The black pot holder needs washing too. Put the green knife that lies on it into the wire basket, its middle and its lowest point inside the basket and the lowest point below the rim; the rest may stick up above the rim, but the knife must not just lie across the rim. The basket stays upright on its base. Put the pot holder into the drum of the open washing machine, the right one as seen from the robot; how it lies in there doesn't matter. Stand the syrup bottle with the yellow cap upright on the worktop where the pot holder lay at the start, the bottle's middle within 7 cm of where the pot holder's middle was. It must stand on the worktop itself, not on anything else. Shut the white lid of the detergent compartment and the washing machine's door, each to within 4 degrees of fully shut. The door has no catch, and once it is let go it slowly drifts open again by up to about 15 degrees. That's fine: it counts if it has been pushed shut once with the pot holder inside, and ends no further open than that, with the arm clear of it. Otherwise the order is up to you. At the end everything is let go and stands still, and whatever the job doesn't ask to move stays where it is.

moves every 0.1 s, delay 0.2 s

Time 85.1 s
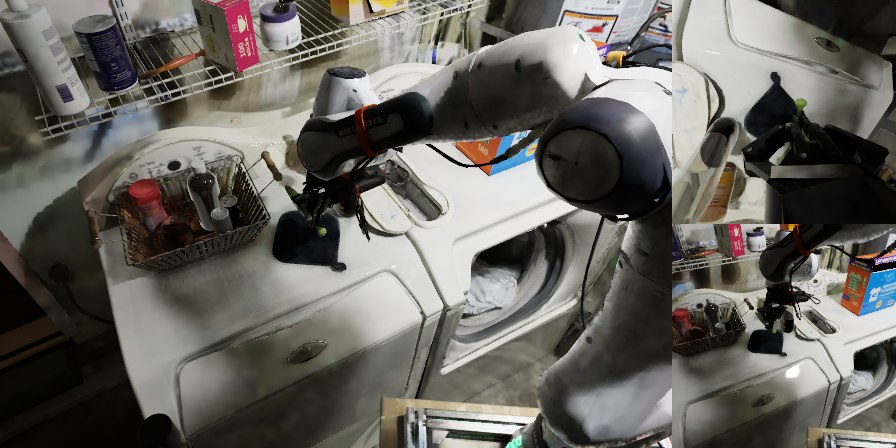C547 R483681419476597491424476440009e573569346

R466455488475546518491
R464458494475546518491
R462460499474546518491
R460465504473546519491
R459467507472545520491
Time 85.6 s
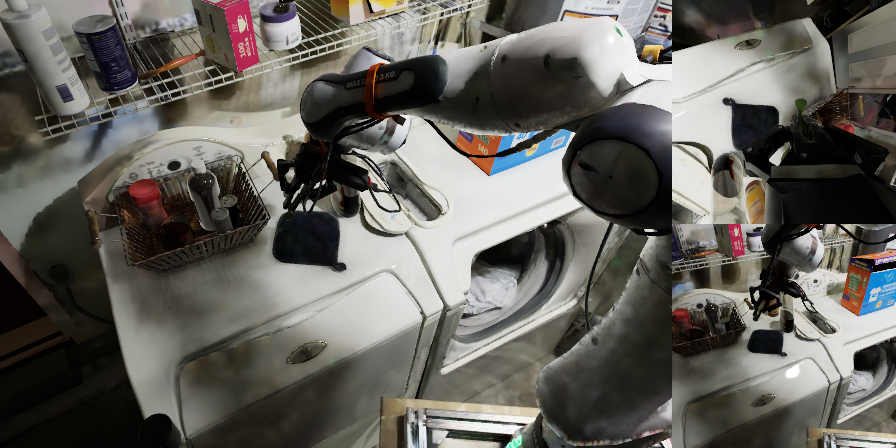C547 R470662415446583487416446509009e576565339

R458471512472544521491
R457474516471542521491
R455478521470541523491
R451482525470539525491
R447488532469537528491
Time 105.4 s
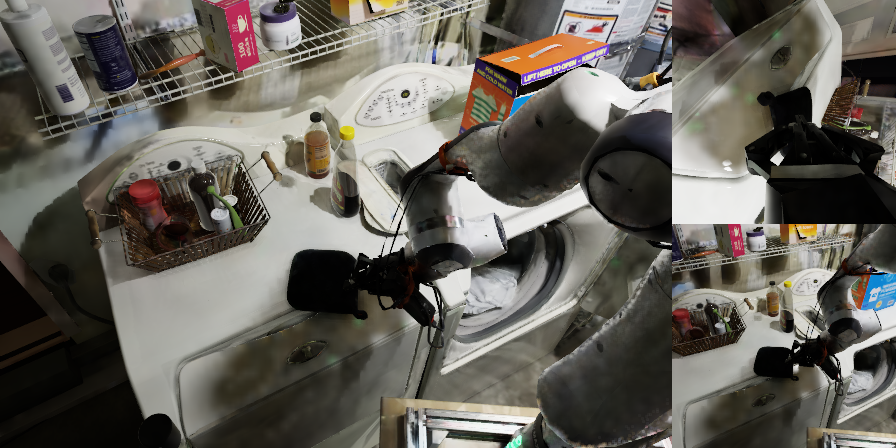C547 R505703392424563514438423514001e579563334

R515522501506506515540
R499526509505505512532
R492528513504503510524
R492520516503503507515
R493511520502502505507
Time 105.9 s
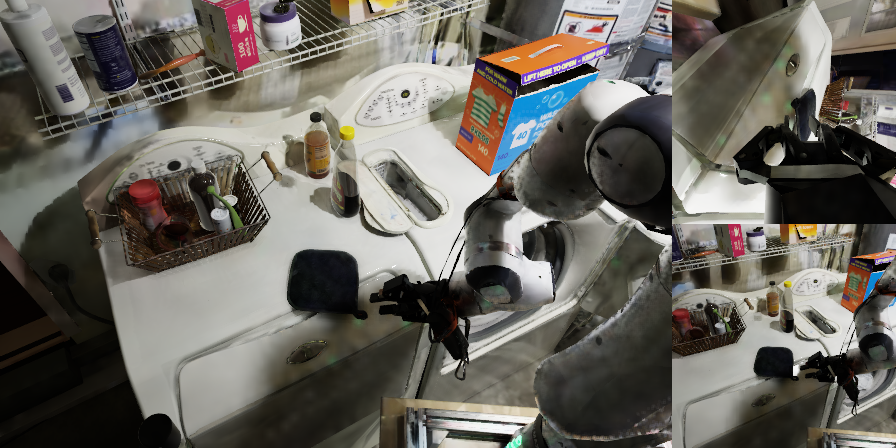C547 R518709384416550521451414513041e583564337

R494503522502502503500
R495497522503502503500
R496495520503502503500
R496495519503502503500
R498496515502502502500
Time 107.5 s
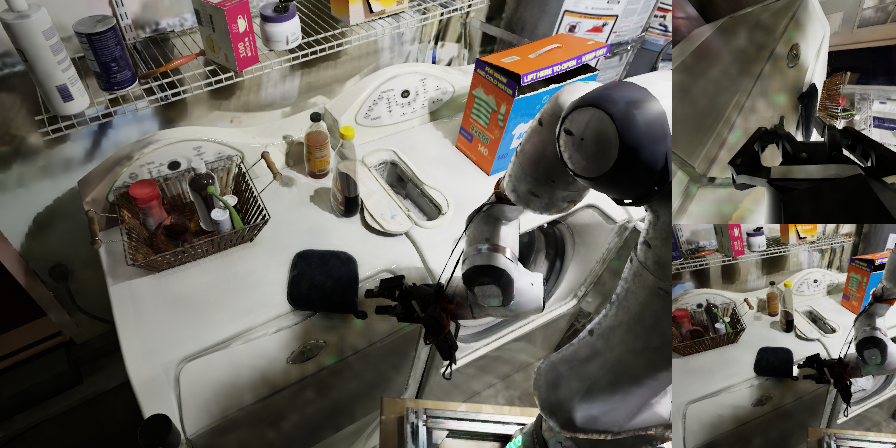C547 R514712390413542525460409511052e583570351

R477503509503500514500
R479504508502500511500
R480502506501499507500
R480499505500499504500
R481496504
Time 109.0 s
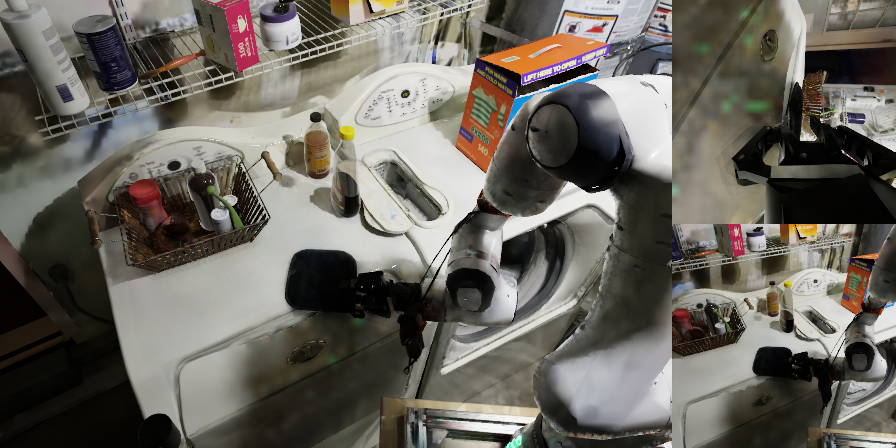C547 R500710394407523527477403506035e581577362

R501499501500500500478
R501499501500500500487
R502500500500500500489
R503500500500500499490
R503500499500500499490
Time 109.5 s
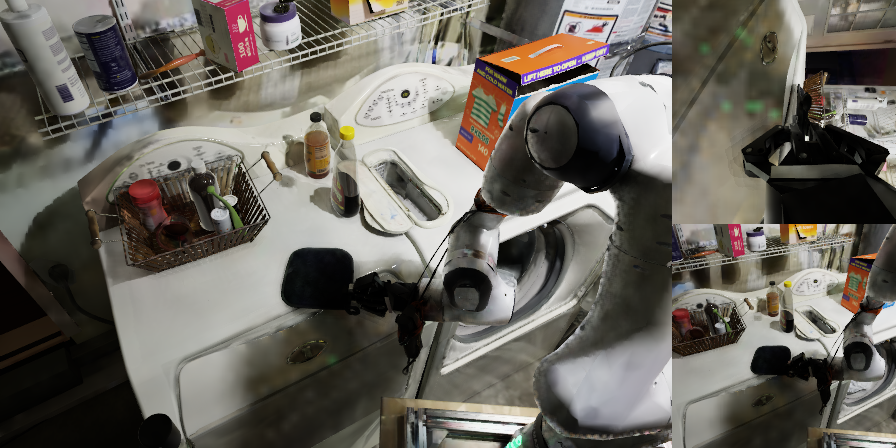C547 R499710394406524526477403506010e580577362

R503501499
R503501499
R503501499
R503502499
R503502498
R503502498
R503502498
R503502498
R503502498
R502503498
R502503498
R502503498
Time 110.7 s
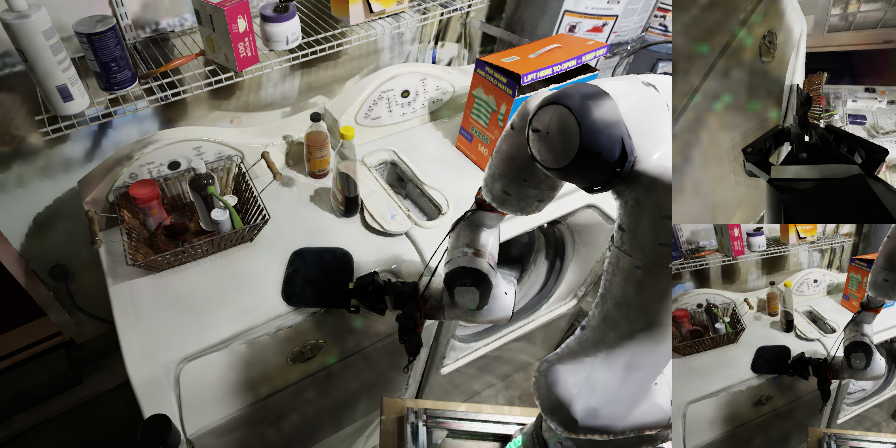C547 R499709394407524526477403506010e580576360

R502503499
R502503499
R501503499
R501503499
R501502499
R501502499
R501502499
R501502499
R500493498
R499483497499499498491
R496464494498497497491
R492447493499496495491
R493430492499498495491
R496418492499500494491
R511413494497510493493
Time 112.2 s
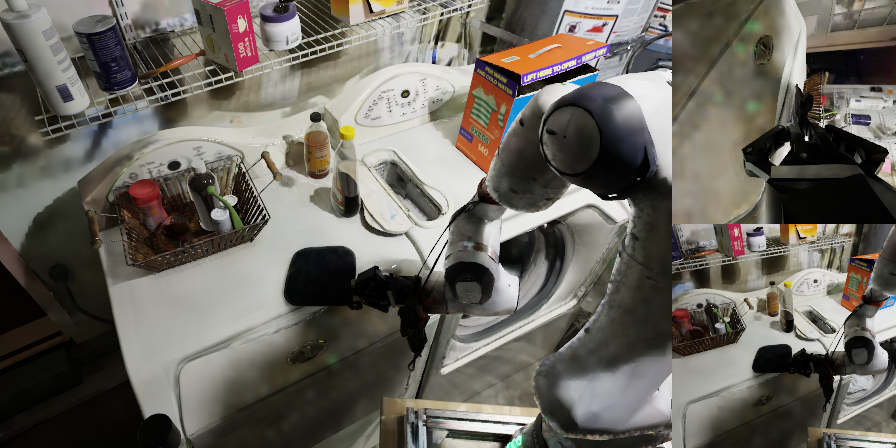C547 R500704394408530525472404510008e581571350

R523408498497518494493
R537410500497527494493
R546412502497533494493
R552415505498537495493
R553420506498538495493
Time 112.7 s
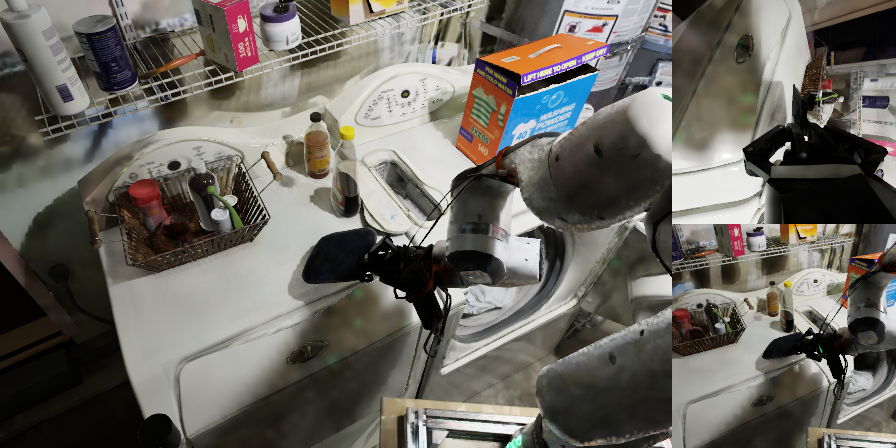C547 R511685396422549538460413529007e586560310

R558431506498538496493
R561442507497537496493
R563456509496533497493e530509486
R564465513495529498493
R565476516494525499493
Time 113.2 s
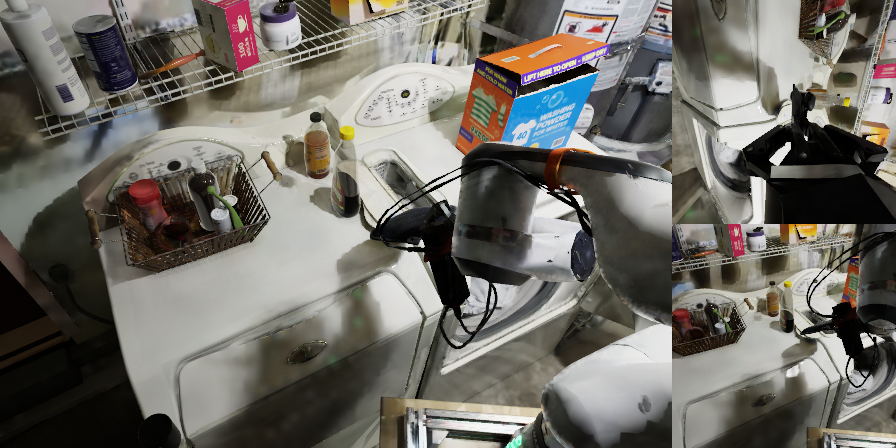C547 R541664398462563568471422556007e599567277

R566484517494522500493
R566491517495517500493
R567495518496512500493
R569500519498509500493
R571503521499507501493
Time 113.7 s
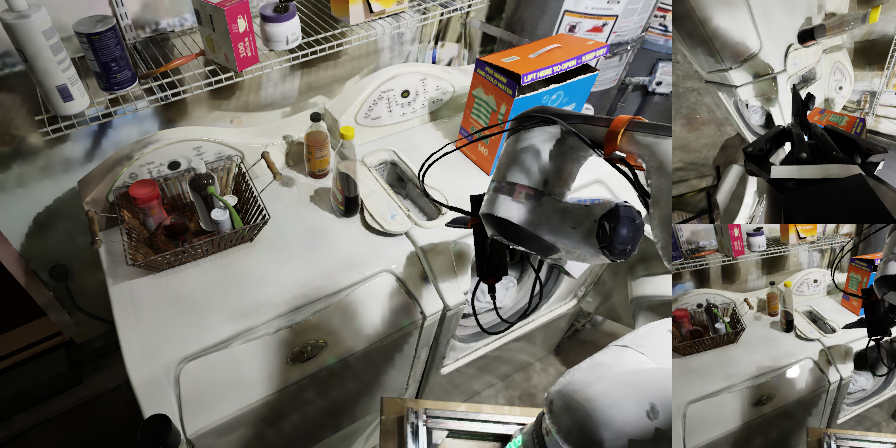C547 R574661399492572569492431572007e607568278

R571512521501505500493
R571520522502503500493
R566534523502501500493
R561545525503499500493
R553558526503498499493
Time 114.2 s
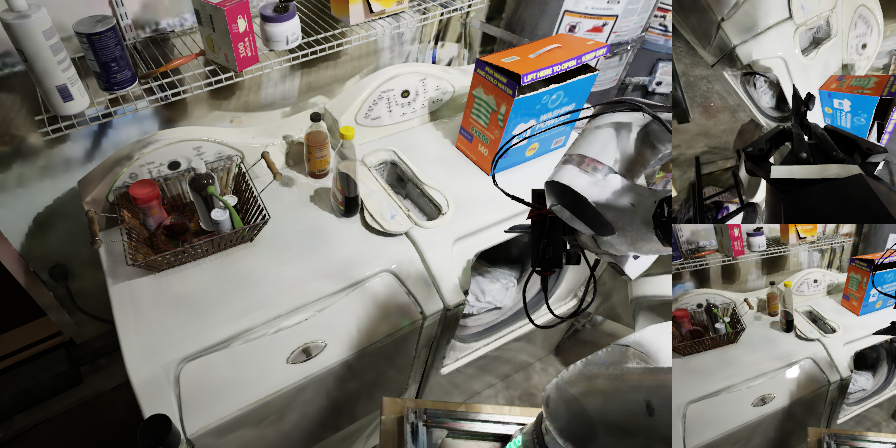C547 R605668401502577564504436577007e610567281

R548568527502497498493
R539579528502495498493e464477621
R532589530501493499493
R525592535503492499493
R523593540504492498493
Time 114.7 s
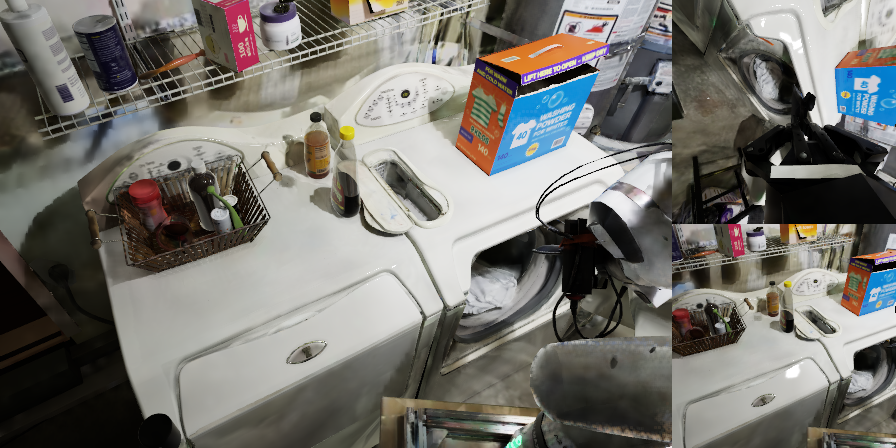C547 R625690402504576565506435576007e597561299

R519595545505491498493
R519597547506490498493
R518597551508488498493
R516598555510487498493
R511595562512485499493
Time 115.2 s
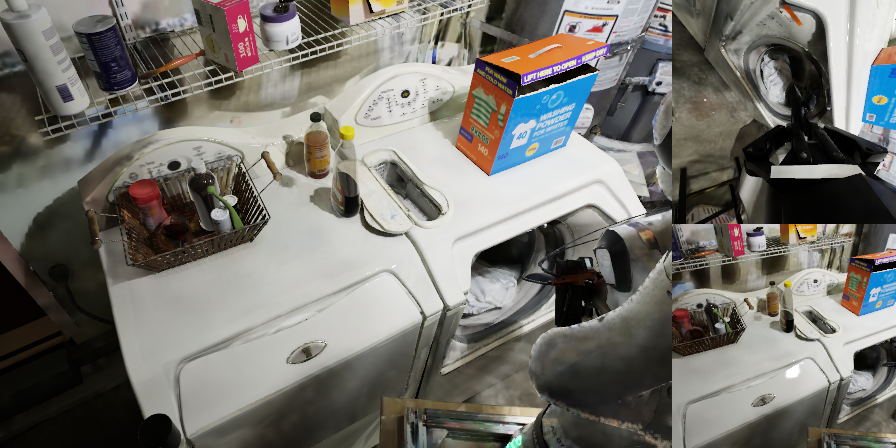C547 R630722407498575566502434575007e606567341

R506592569514483500493
R497584578516479501493
R489577586519476502493
R481566593520475503493
R475558595521475504493
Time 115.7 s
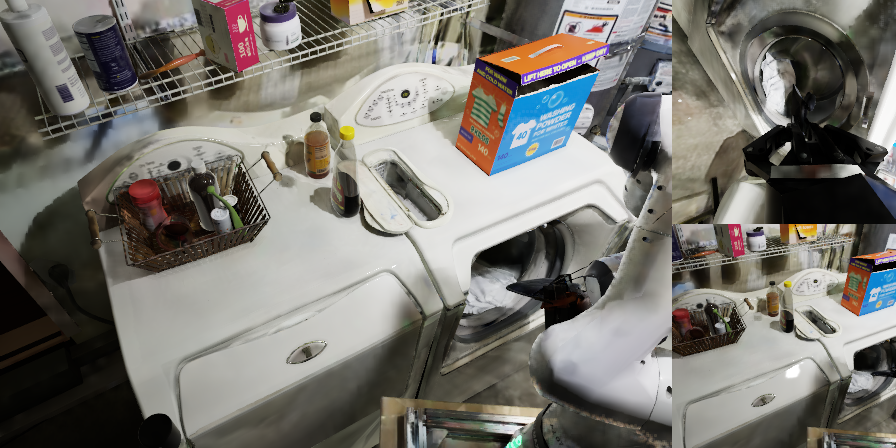C547 R632755424484568572490427567007e618596373

R471552593520478505493
R469548590519480505493
R468546584517484506493
R467545579516487506493
R465545573514491505493
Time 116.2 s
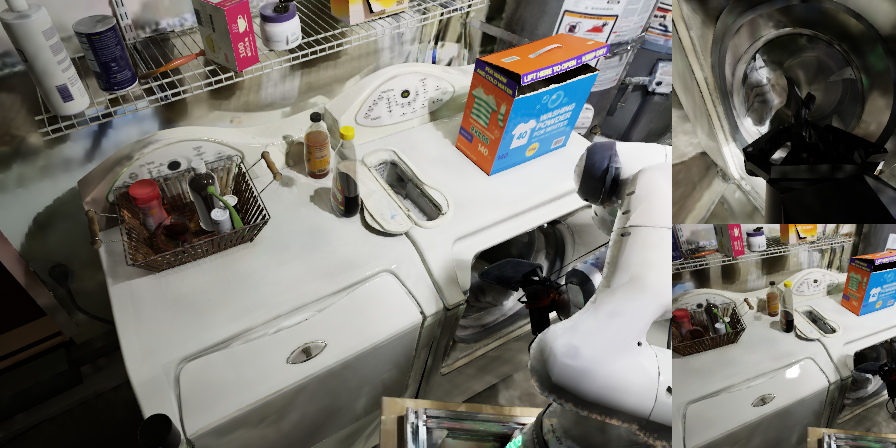C547 R626775450464556574477417552007e621624385

R463545568512494505493
R461545563510497505493
R462545562509499504493
R467540557508500503493
R472534552508501503493
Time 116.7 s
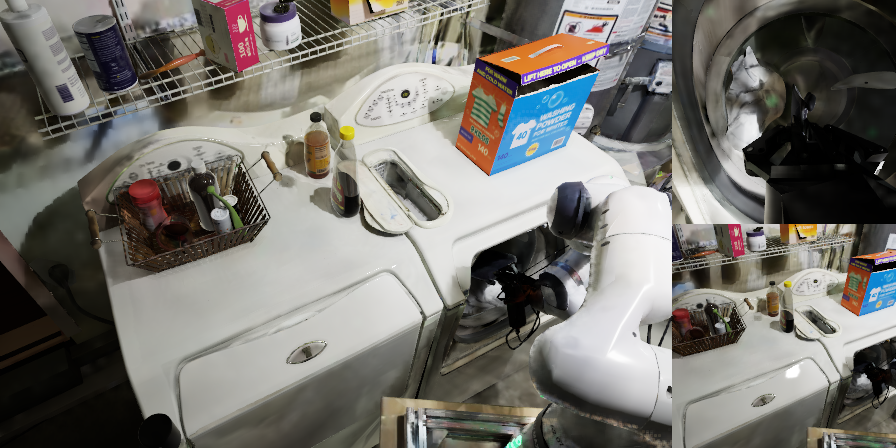C547 R617791466458551575477414545007e619646388

R478525545508501503493
R483519540508501503493
R487509532507500503493
R490502526507500503493
R490497521507500502540
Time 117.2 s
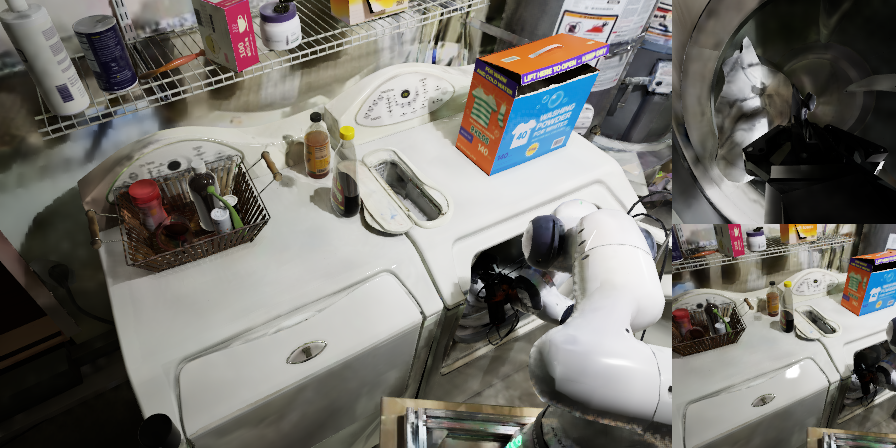C547 R610804476458550576477413544007e613663387

R490495518506500502540
R489494517506500502540
R489493517506500502540
R490493514506500502540
R492495509504500502540
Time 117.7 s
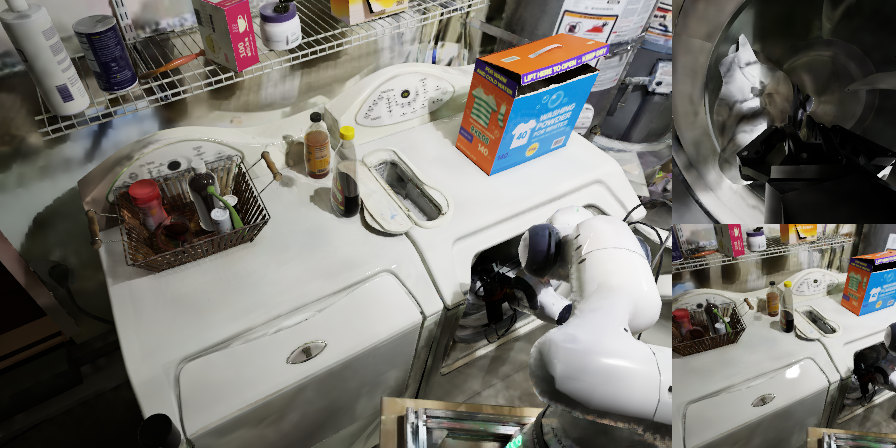C547 R610805479459548577478412543030e613667386

R495497505503499501539
R498497502503499501531
R500498500502499500523
R501498499501500500514
R502499498500500500506
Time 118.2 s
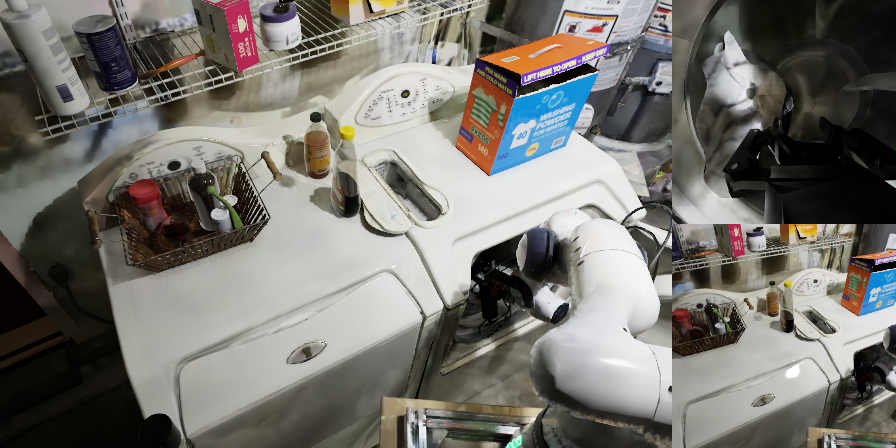C547 R607804483458545579480410540072e612669385

R502499498
R502499498
R501499498
hold
hold
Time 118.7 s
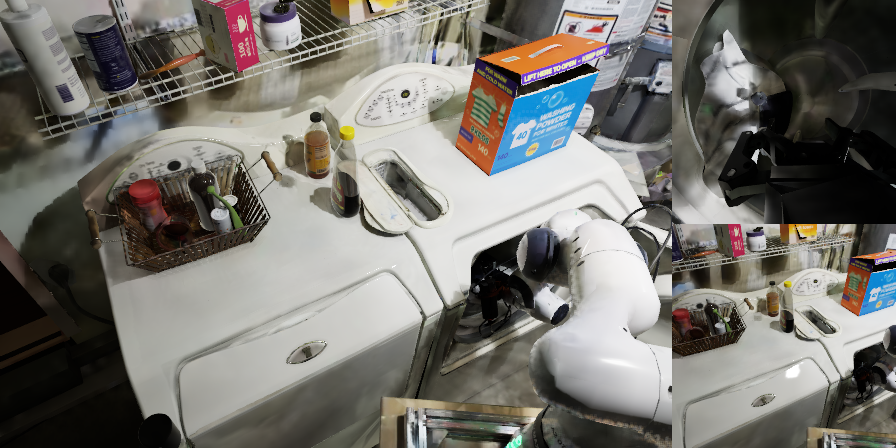C547 R608804483458544579480410539082e612670385

hold
hold
hold
hold
hold
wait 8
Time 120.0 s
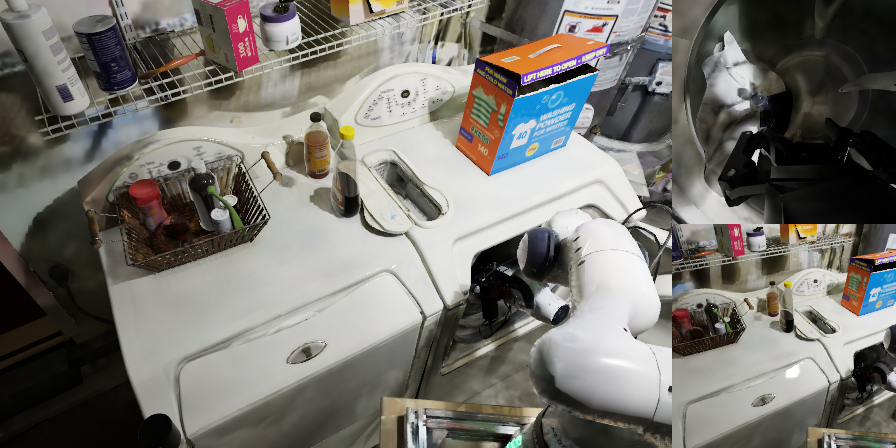C547 R608803482458544579480410539082e612669385

hold
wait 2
R505501492497499498500
R510500484494499496500
R518500470488500493500
R525498460483500491500
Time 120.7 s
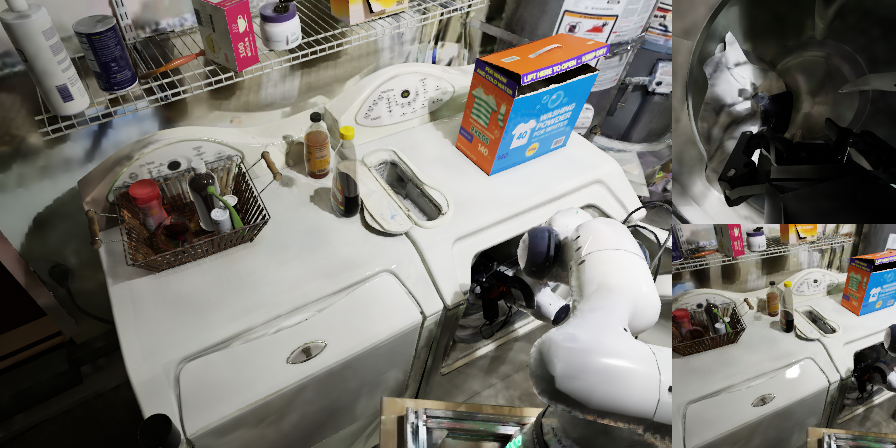C547 R608804481457545579479411540082e613668386

R529487451482502491500
R531474446482503491500
R532456443485505494500
R532443440488506496500
R532433440490507497500
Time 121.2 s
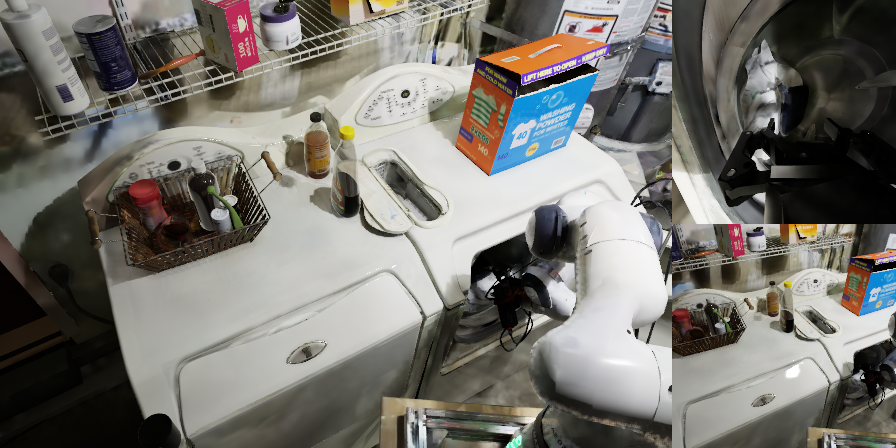C547 R619802467464561570472421554082e614654388

R532428439491507498500
R533424444491506497500
R533421449492505497500
R534418459491504495460
R535416467491503495460
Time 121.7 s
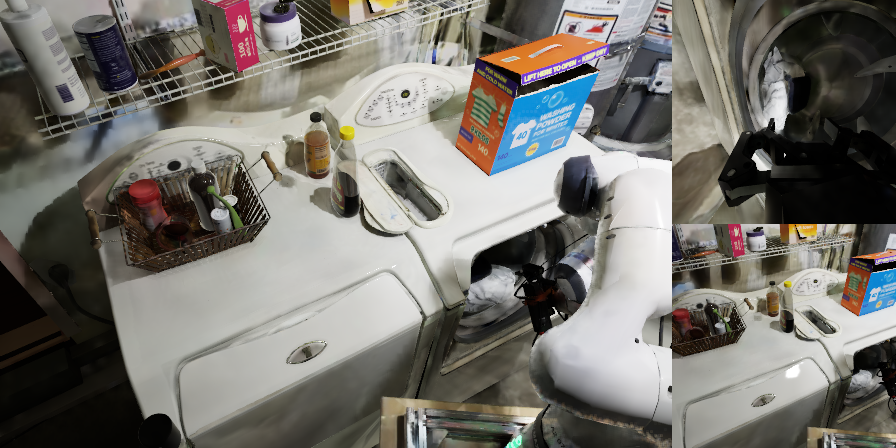C547 R634781447471571565473429565082e617625387

R536414477490502494460
R537413484490501493460
R538413492489499491460
R539414497489498490460
R540415504489497489460
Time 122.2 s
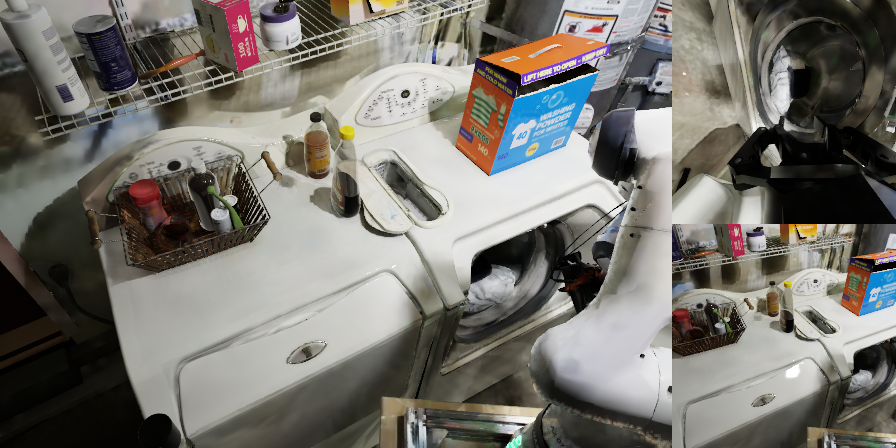C547 R648752435478580556467440573048e616597376

R542416508489496488465
R548419513489496487475
R554422516489495486483
R563430520490494485492
R571436525491493484500
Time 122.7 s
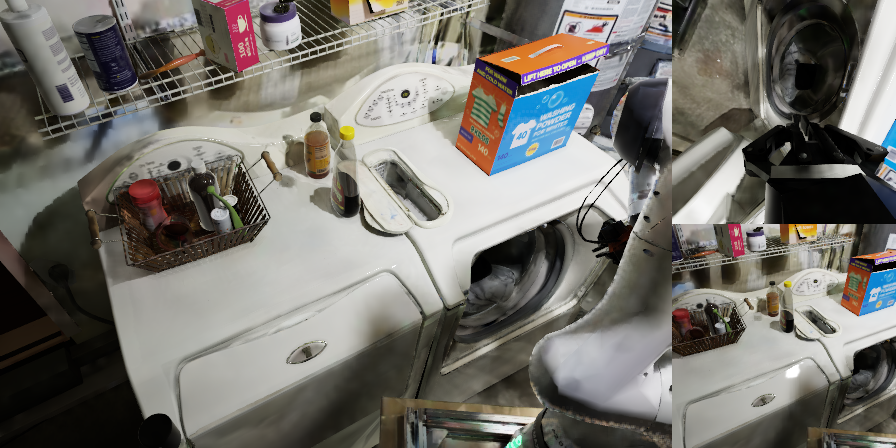C547 R663722433484590541454456577004e611579362

R579447531492492485500
R586456535492491485500
R592470540493490486500
R598483543493489485500
R601498545493488486500
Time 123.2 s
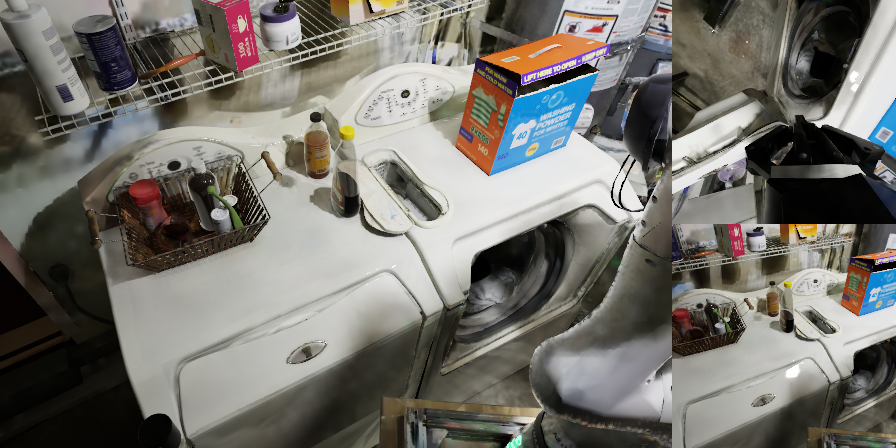C547 R686700436495595529439474575000e610576358

R602508546492487486500
R600517547493486486500
R597522548493486487500e559586536
R589532547494486488500e562593528
R582539546495487489500
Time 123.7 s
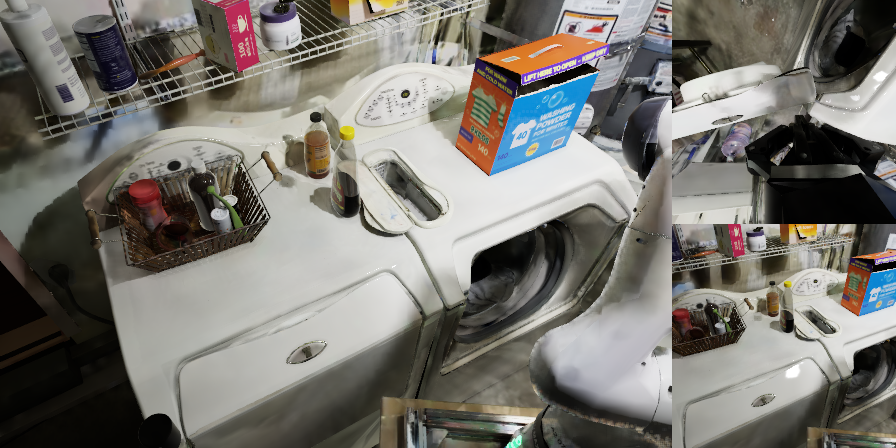C547 R721697444506598521426491567000e623593369

R564553540497491491500
R547564535499494493500
R529570529500496495500
R517570525501497496500
R510562521503498496500
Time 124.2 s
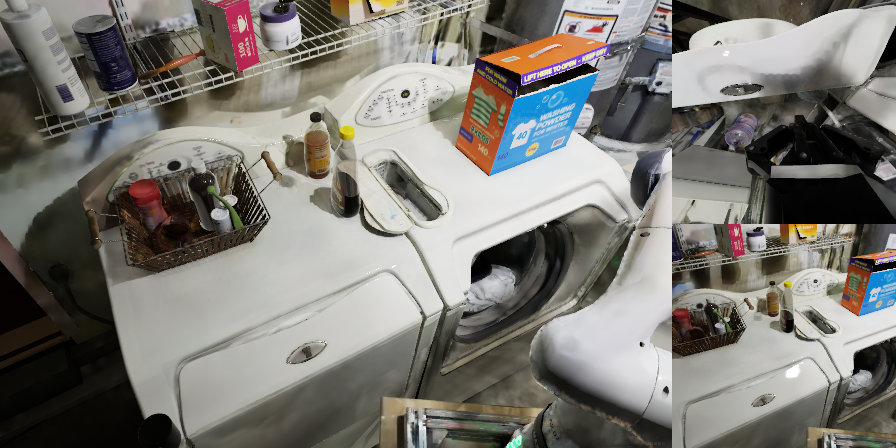C547 R741712449512598515421500561000e637615374

R506555518504499496500
R503543517505499497500
R502534517506499497500
R502520520507499498500
R503511521507499498500
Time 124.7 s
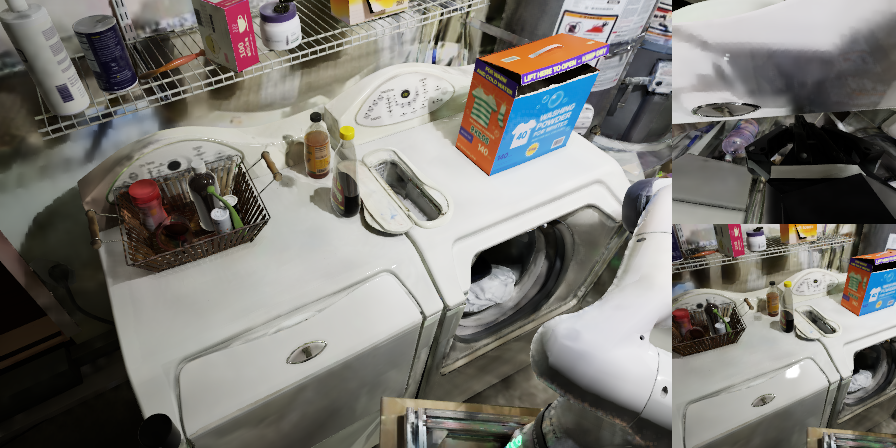C547 R742735446513599511420504560000e641629376

R503504522506499498500
R503502522506499498500
R503502522506498498500
R503502522506498498500
R503502520505498498500
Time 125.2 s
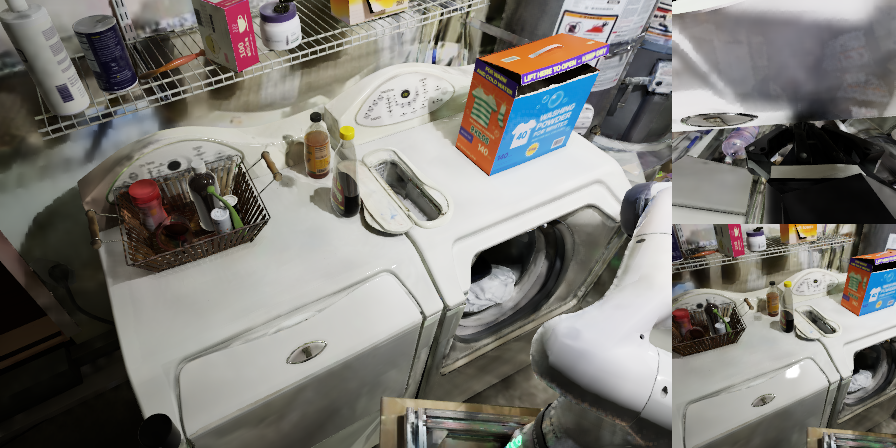C547 R742737446514598511421504561000e642631376

R503502515504499498500
R503501510
R502500505
R501499502
hold
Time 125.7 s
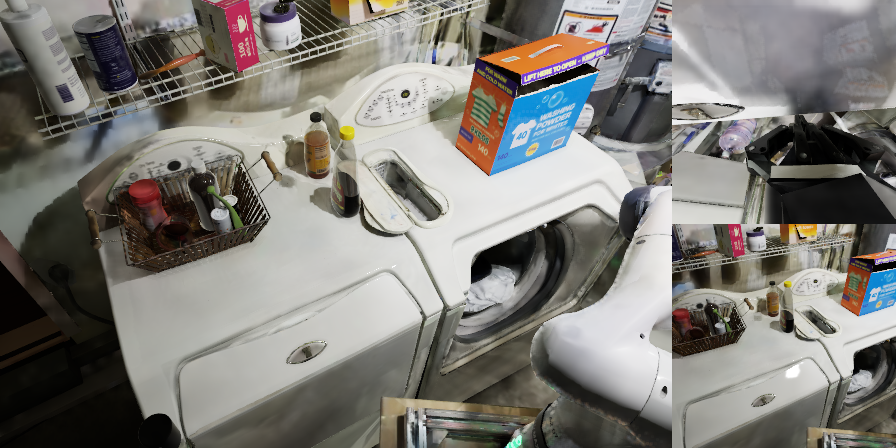C547 R743738451515597517420502560000e642633376

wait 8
R498500497
R497500495
R496500492
R495499489
R493498487
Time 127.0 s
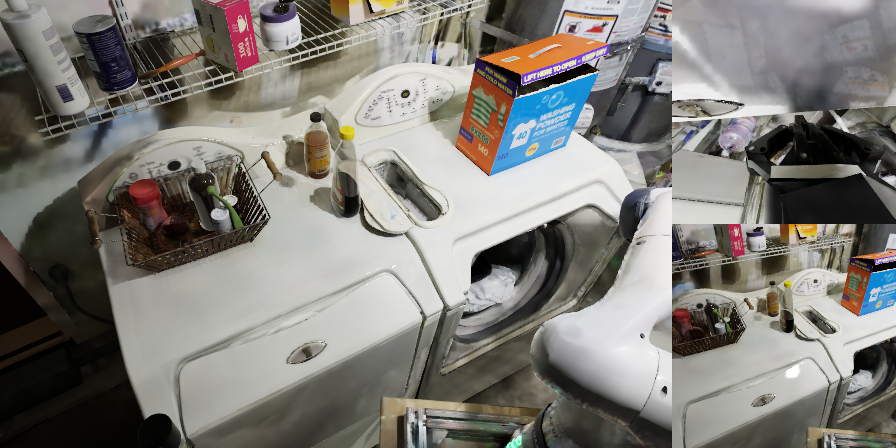C547 R743738451516597517420502560000e642634376

R491496486
R487495483499500502500
R484494480
R480494473497500503500
R478493467496500504500
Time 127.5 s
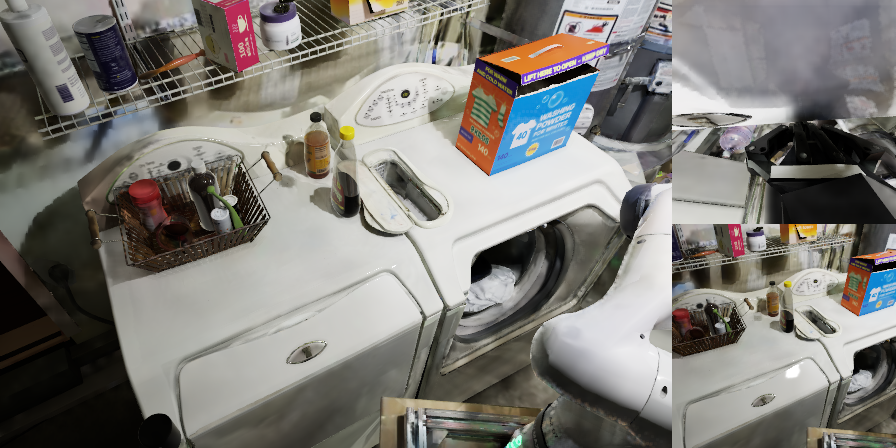C547 R742739447515597517420502560000e641630376

R473495457494501506500
R469497449493501507500
R464498444492501507500
R461497441492501507500
R456497441491501507500
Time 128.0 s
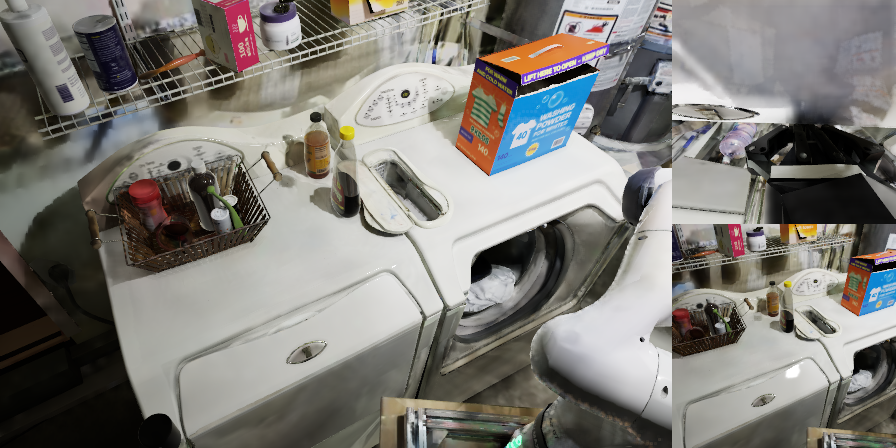C547 R737738439512598514420501559000e638622376

R453496442491501507500
R449495446491500507500
R446494449491500506500
R443494453492500505500
R441494455493500505500e474456491
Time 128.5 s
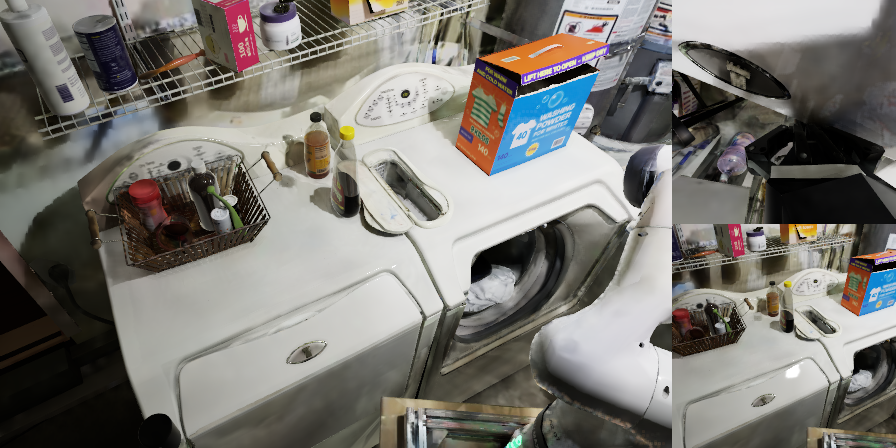C547 R726739426505600507420500560000e634612375

R438494459494500503500e473456489
R436494461495500502500
R433494468496500502500
R430494473497500501500
R428495480
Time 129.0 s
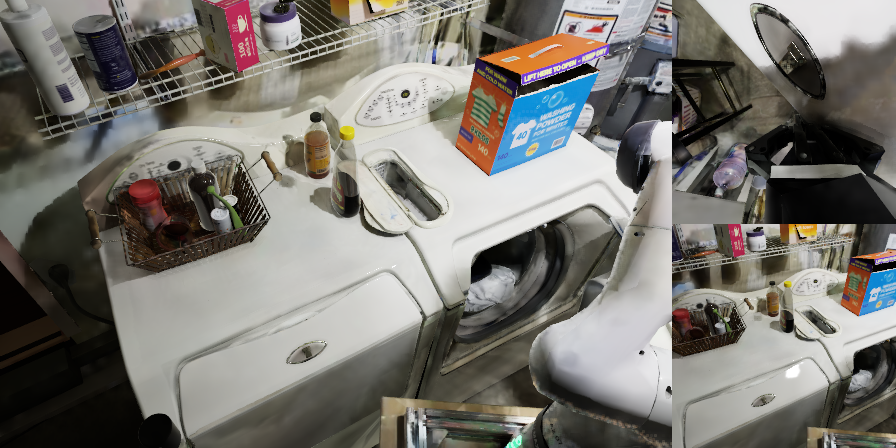C547 R706739415501600502419500559000e624600374

R427495484
R426495490499502502500
R427495495499503502500
R428495502499503501500
R431495507500504501500
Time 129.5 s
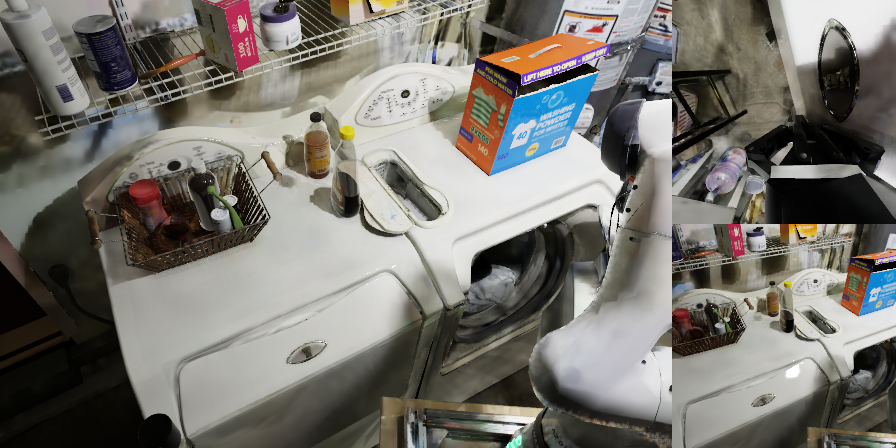C547 R686739413501600500418501557000e615591372

R435495514500504500500
R439495518500504500500
R446495520500504500500
R452495521500503500500e480492496
R461495520500503500500e484494497
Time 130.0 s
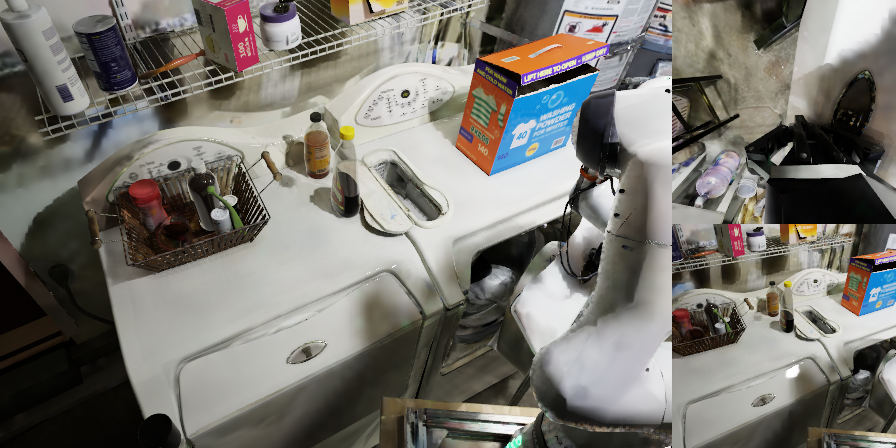C547 R660738420500600500418501557000e603587372

R468495518500503500500
R478495515500503500500
R484494514500503499500
R491494513500503499500
R495494511500503499500
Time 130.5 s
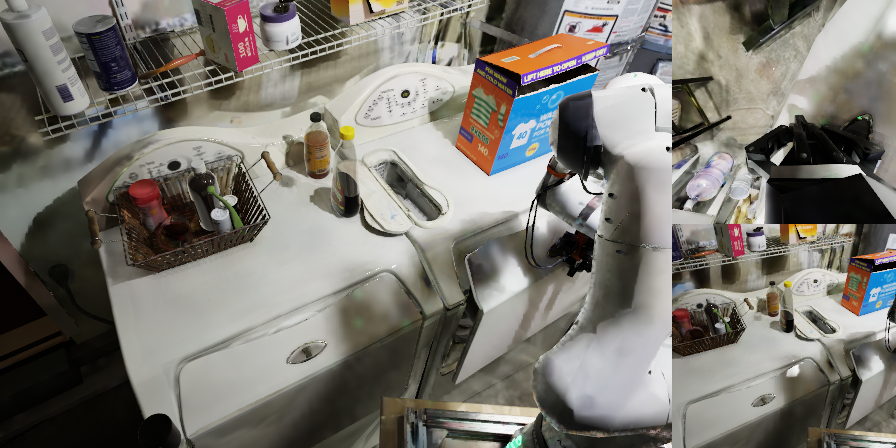C547 R647739428499600500418499558000e597586372

R499495507499503499500
R502496504499503499500
R503496502
R504497501
R504497500
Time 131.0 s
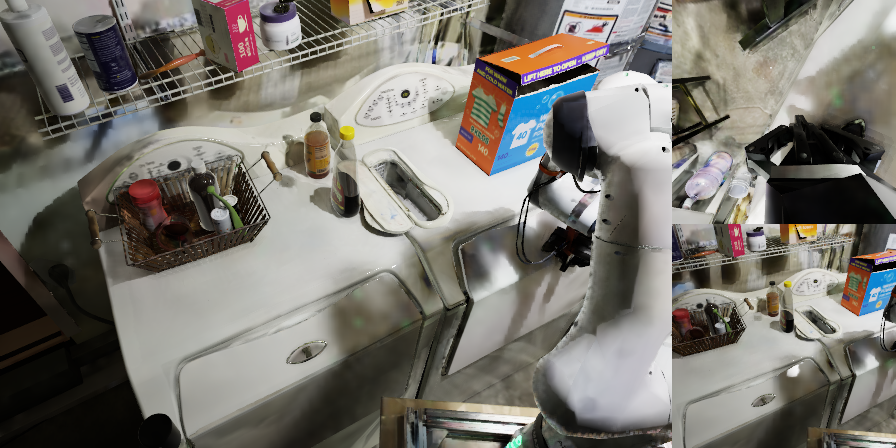C547 R644738431500600501419499558000e595586372

R504497500
R504497500
R504497500
R503497500
R501498499
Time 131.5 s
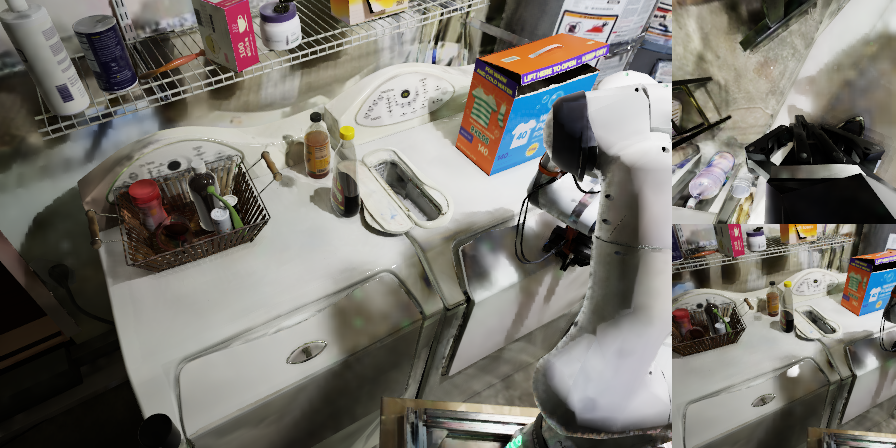C547 R644738431501600500420501560000e595586372

hold
R499499499
hold
hold
hold
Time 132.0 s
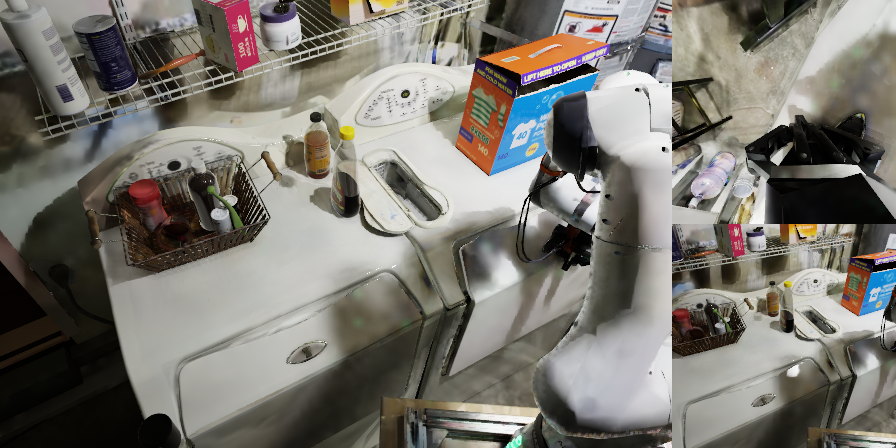C547 R645737431501600500420501560000e595586372

R497492493498498501500
R496484487497497501500
R484467480495493501500
R472454474493490500500
R450445476494486497500
